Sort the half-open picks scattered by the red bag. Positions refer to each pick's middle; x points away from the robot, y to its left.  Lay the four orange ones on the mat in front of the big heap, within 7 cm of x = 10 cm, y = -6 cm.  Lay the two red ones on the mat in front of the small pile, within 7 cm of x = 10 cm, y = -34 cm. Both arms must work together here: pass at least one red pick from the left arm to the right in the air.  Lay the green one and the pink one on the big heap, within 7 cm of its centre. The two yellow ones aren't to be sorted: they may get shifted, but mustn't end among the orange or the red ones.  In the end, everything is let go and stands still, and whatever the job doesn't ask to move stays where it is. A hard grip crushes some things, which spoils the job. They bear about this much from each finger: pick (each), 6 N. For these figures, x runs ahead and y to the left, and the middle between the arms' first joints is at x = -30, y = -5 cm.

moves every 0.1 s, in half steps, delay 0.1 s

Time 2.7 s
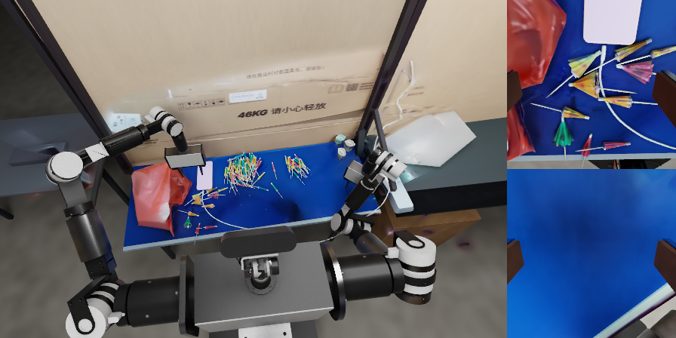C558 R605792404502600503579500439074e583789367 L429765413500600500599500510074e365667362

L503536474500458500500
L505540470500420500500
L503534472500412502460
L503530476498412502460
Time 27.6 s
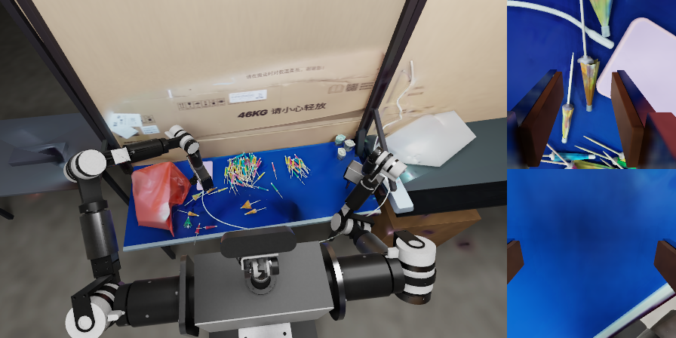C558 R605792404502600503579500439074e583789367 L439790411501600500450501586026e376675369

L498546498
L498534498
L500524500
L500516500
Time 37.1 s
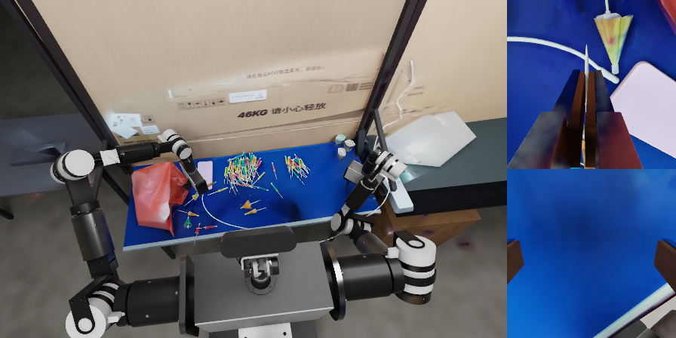C558 R605792404502600503579500439074e583789367 L433786404501600500442500582001e371669365

L549492471500508500500
L573490460500512500500
L588492451500516500500
L596496446500520502500
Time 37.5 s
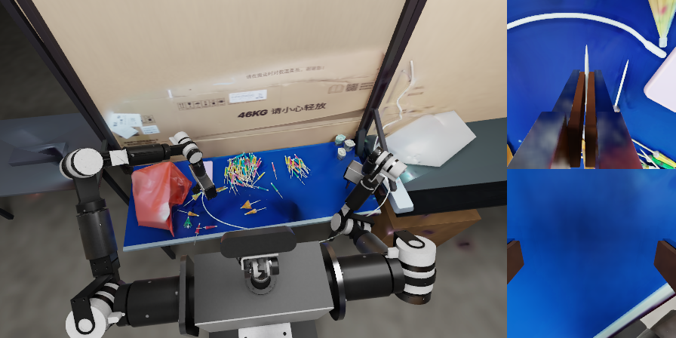C558 R605792404502600503579500439074e583789367 L448784396501600500449500586001e382667365

L599498444500520502500
L600500444500520500500
L600502446500518500500
L598502446500516500500
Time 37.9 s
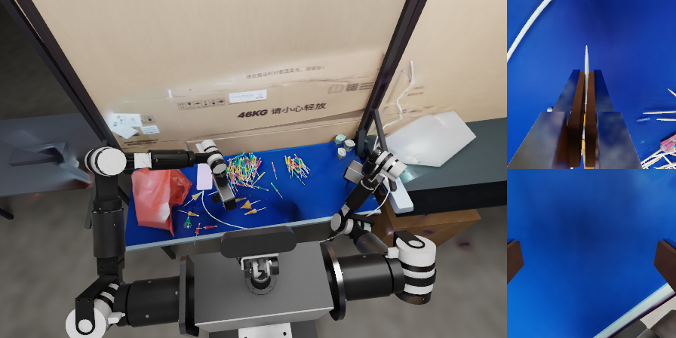C558 R605792404502600503579500439074e583789367 L467784385500600500461500592001e397666365

L582530452500510500500
L567560461
L534564480
L507558495
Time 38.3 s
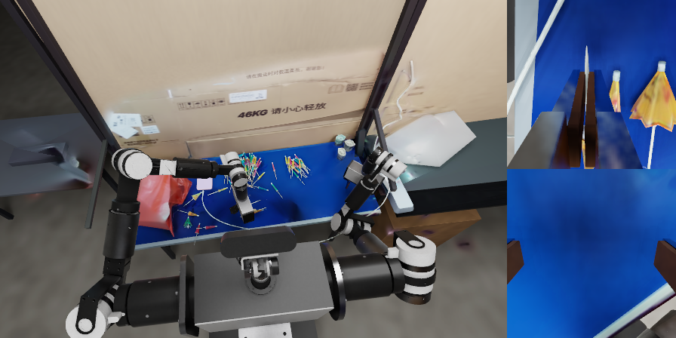C558 R605792404502600503579500439074e583789367 L483792376500600500467500594001e413670365

L500538498
L500522498
L500510500e493518511
Le491514509
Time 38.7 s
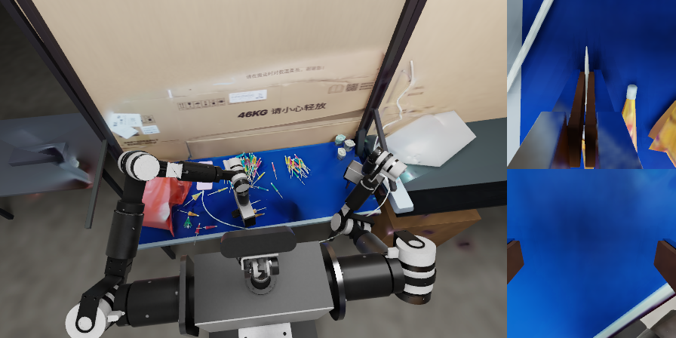C558 R605792404502600503579500439074e583789367 L484799376500600500467500594001e415675366

hold
hold
hold
L500500500500500500511
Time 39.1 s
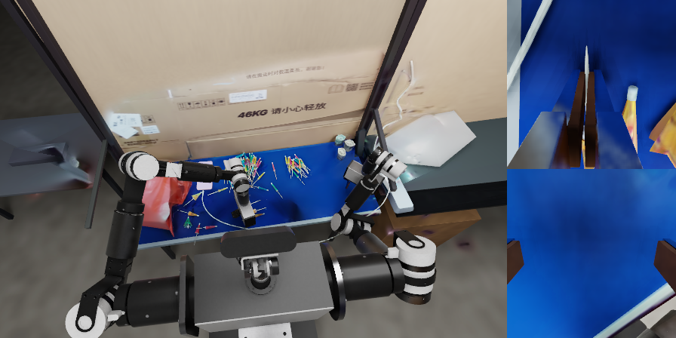C558 R605792404502600503579500439074e583789367 L484799376500600500467500594001e414676367

L500500500500500500511
hold
hold
hold
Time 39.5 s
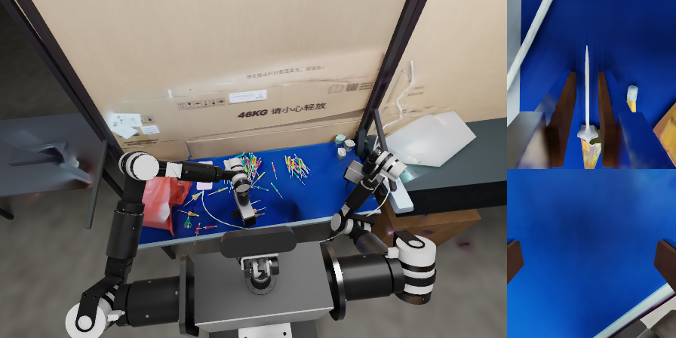C558 R605792404502600503579500439074e583789367 L484799376500600500467500594012e414675367

hold
L500484500
L500468500
L486436500500510500500
L472410499500518500500
L434436497502548498500
